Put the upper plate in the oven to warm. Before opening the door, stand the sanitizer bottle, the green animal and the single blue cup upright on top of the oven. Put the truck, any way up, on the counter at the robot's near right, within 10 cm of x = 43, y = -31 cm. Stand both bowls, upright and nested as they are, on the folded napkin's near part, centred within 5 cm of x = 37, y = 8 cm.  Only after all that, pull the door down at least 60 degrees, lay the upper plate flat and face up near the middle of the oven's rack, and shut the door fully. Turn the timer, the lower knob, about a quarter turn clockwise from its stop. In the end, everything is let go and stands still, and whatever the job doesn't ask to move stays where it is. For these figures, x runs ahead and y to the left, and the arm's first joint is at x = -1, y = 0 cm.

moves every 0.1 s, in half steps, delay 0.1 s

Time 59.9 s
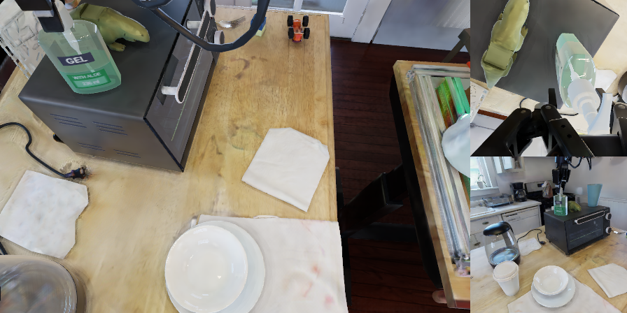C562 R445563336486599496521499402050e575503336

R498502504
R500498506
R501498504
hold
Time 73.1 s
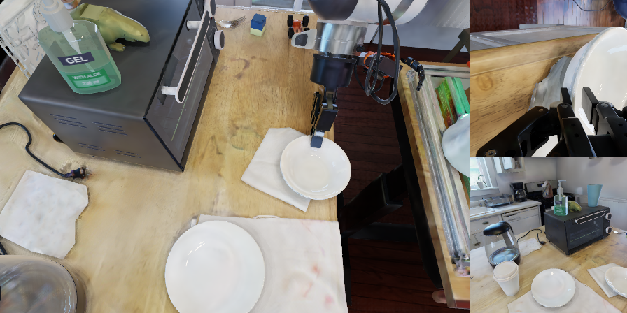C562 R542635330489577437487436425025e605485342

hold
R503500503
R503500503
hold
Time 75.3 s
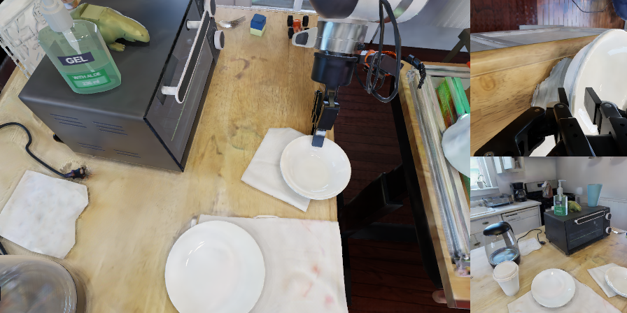C562 R543633333490577437489436424026e607484341

R441384559534460509500
R418380550544448511500
R406382540552440511500
R399388530555436511500
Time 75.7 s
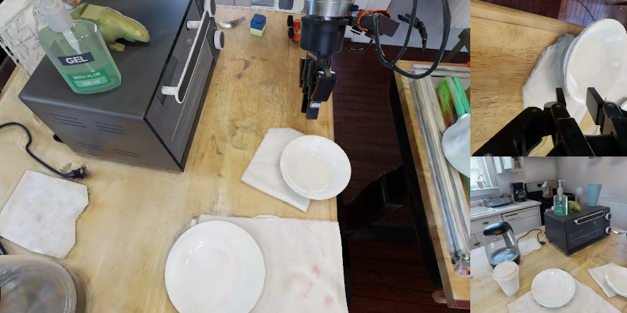C562 R534618342500587451514452413029e614481337

R396394527556434513500
R395398532555434511500
R396400536555434511500
R393400539555434511500
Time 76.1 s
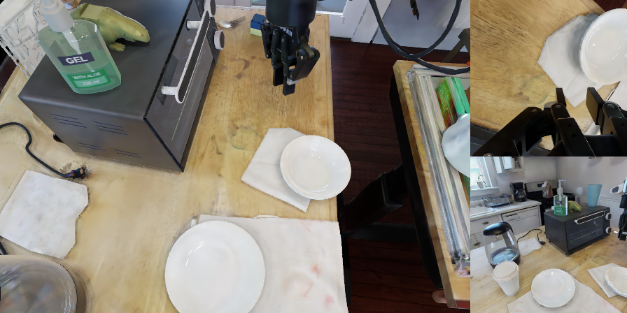C562 R521605345505597476545477414029e617480333

R393398539555434511500
R392398537555432511500
R389400537555432511500
R389402537554430510500
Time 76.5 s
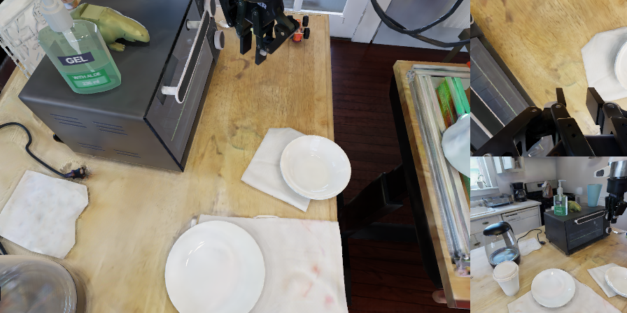C562 R505588351499599511576507436029e617480331

R397428537552434508500
R406454537548438507500
R426492532537450507500
R443518527528460506500
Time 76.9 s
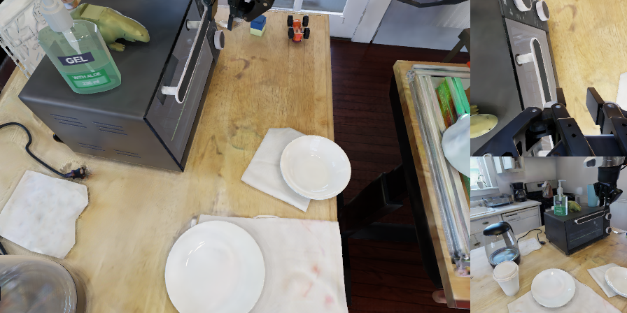C562 R493578356488593534592523467029e615481330

R459522517515474505500
R473518509508484503500
R482510504504492504500
R484502504501494504500
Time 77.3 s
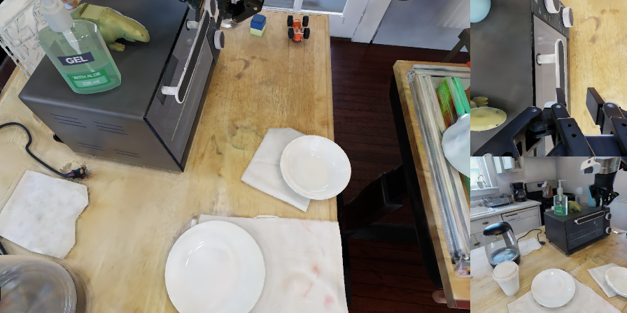C562 R490581358485591539594525478029e613481331

R486500503501496504500
R487500501
R489502503
R491502503
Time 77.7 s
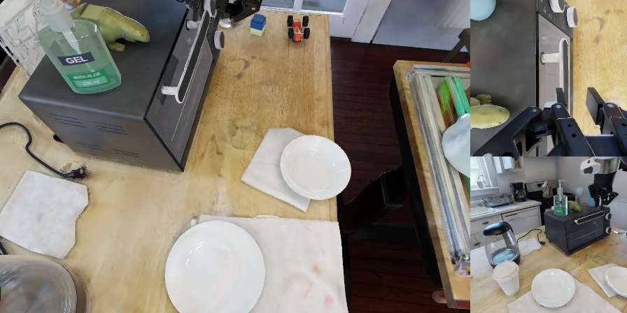C562 R489581358483590539594527480029e613481331

R496504504
R497502503
hold
hold
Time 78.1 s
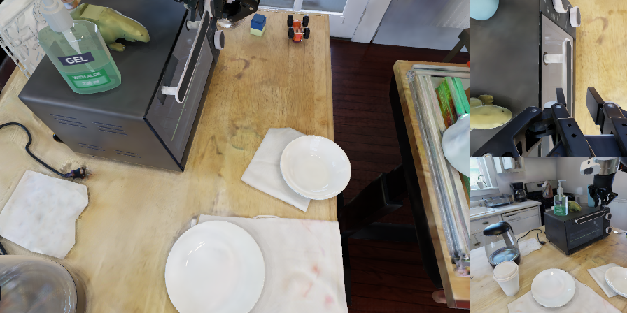C562 R488581359482590539594527480029e612481331

hold
hold
hold
hold
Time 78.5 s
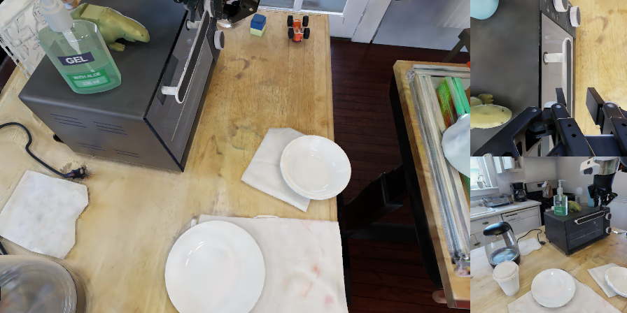C562 R488581359482590539594527480029e611481332

hold
R496518510
R493540518
R488554522
R488564525
R488564522
R490558521
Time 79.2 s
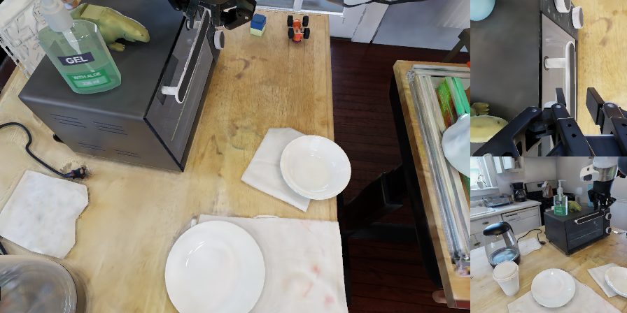C562 R487589362482590539594527480029e608483334

R493538515
R496520510
R516510502501500507500
R533504497503500511500
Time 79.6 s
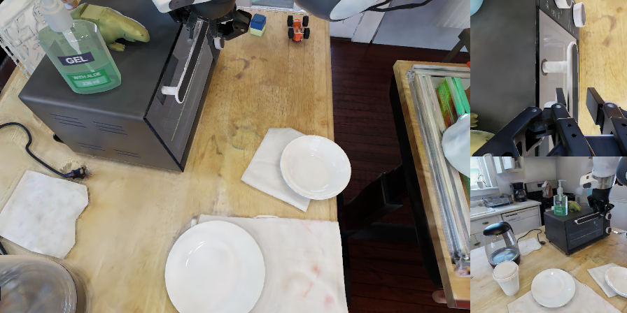C562 R486594363482590539594527480029e605483335

R561510492504500518494
R589512489505502523494
R616522486506502527500
R635532482506502530500
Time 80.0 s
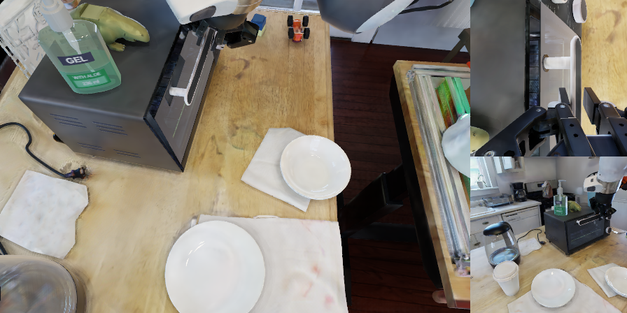C562 R491597361473587540591537482023e610482334

R639548481506502530500
R638558482505504531500
R625568483503504533500
R609572484505504534500
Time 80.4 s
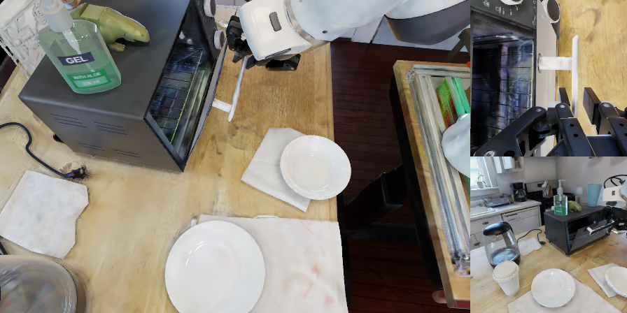C562 R508607358460580544584551484023e618480331

R591582485506504536500
R575588486506504538500
R554588493506504538500
R536588494506504536500e433516520
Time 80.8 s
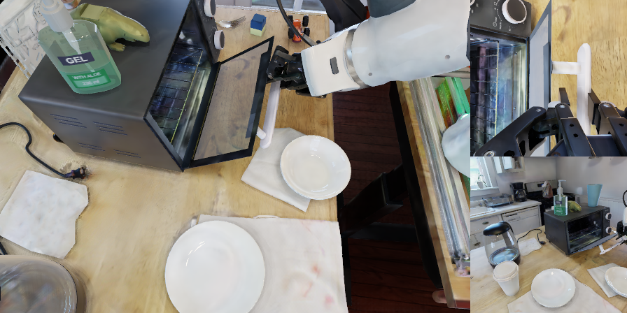C562 R522619357449573546576563485023e616480331

R516576490505502531500
R500562489504502524500
R490534493502500517500
R485512495504500513500
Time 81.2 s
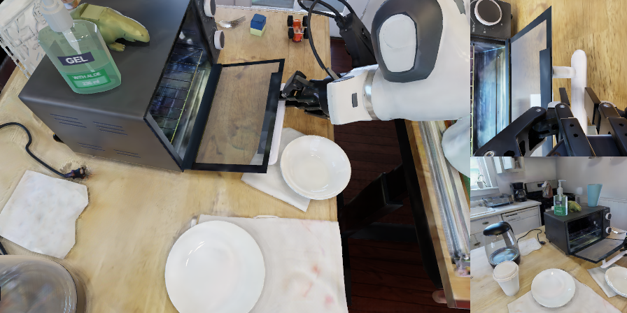C562 R526632356442567547569570485023e608482334

R482494498504500510500
R480486497504500510500
R482486498503498509500
R483486500504498507500
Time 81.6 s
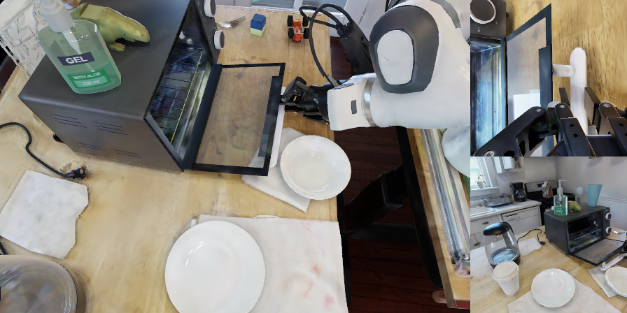C562 R526633356442566547568572484023e606483335

R483486500504498507500
R483486500503498506500
R484486501
R486488503
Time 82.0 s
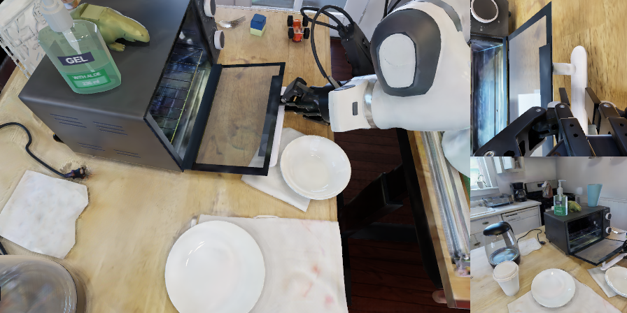C562 R526632355440565548567573485023e605483334

R487488504
R487488504
R502474493
R516460482
R530434471
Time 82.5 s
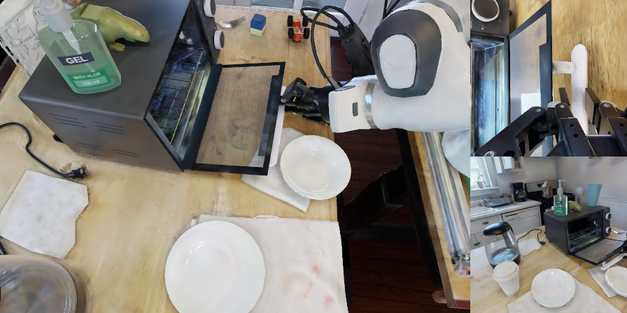C562 R525632355440564547567573486023e607483334

R543410464500498503500
R542378454497494503500
R539352451497490506500
R503374425496488507500
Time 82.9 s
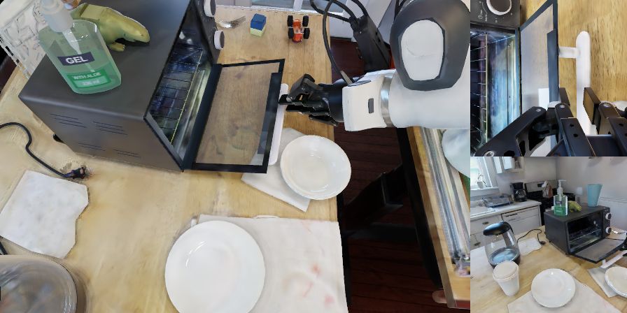C562 R526620348437564544566574485023e620480327

R475408402496486507500
R453456379496486504500
R435492368493486498500
R417514367490488496500
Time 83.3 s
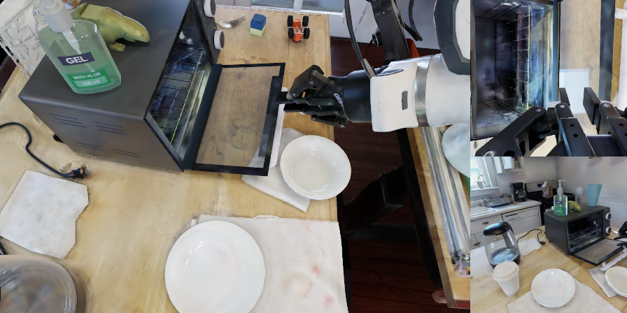C562 R519605331429559537560579489023e632479320

R404528370490488496500
R397546372490488493477
R393560373490490493477
R388572374489490491481
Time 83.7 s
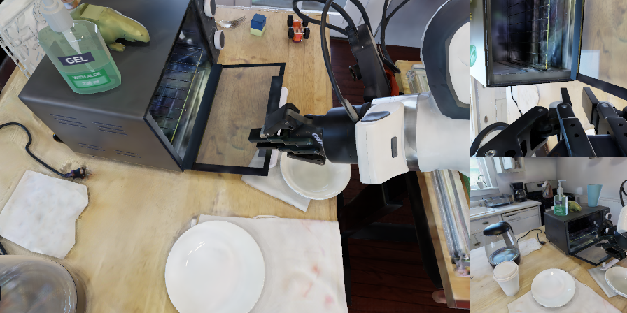C562 R504603311423557529557582491010e621481322

R387580376489490491491
R385586377489490491500
R383590380490488493500
R382594386492486494500
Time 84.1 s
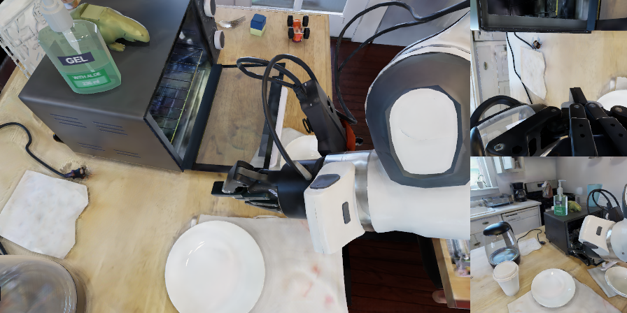C562 R488609292420557522556582489000e600486324

R382598391492486494500
R396606420493490493500
R408614444497492491500
R430610476500496492500
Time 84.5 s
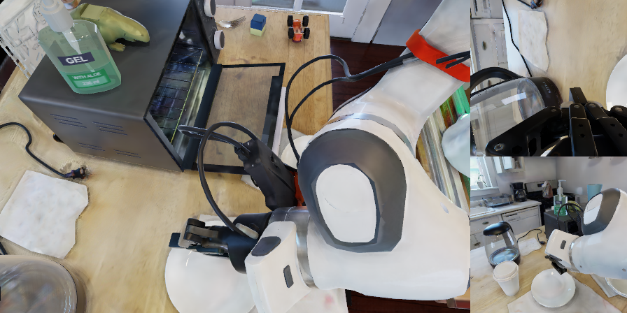C562 R473618277418556514555583489000e581497326

R446602496502498490500
R467578506502500490500
R483552508503500492500
R493532510504498493500
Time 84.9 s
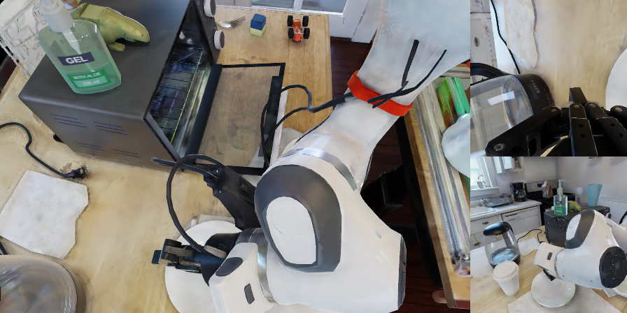C562 R467629275419557514556582488000e572506326

R498520510503498494500
R501518513503498494500
R503520514504498493500
R504520513503498494500
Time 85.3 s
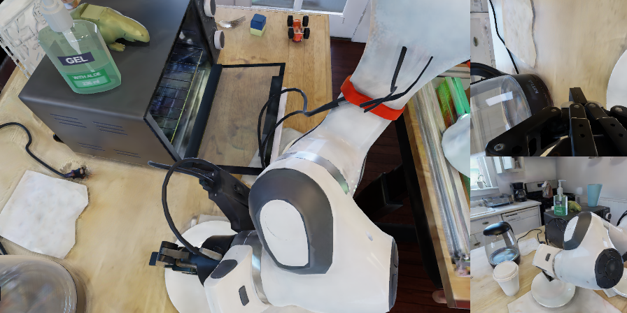C562 R466629275419557514556582489000e570507326

R504518507502500493500
R503512503
R501506499
hold
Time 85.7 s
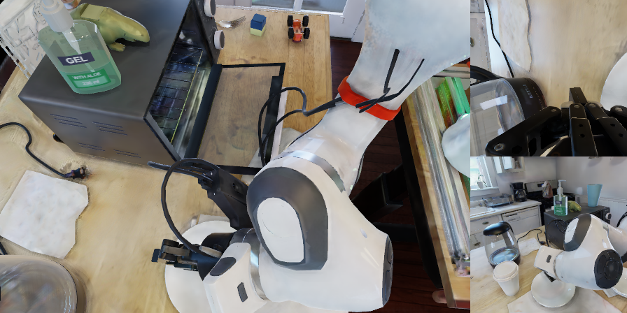C562 R466631276420558514558581491000e570508326

hold
hold
hold
hold
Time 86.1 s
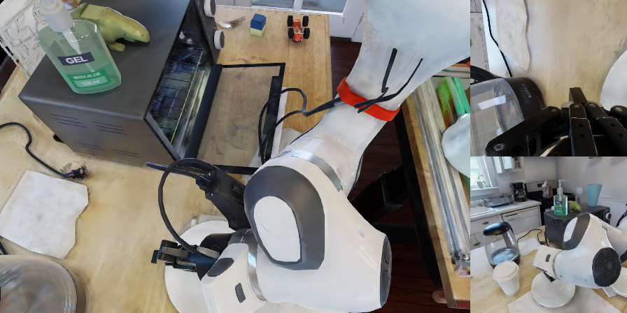C562 R466631276421559514558581490000e570508326

hold
R500514500
R497528500
R496540498
R493548496
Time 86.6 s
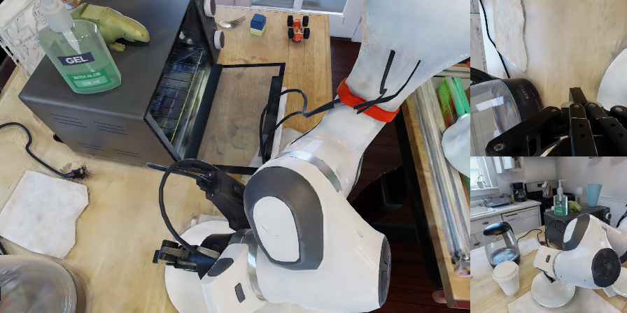C562 R467634276422560514559580489000e569509327

R492536494
R489522494500498506500
R490508493501498507500
R494506494501498507500
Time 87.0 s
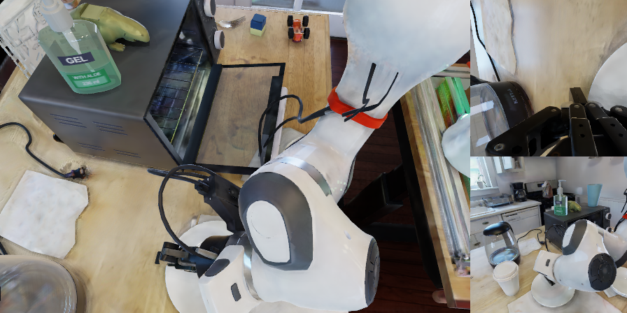C562 R466638276422561514560579489000e567512327

R506504492500500506500
R516504490500500506500
R526502489
R534500489
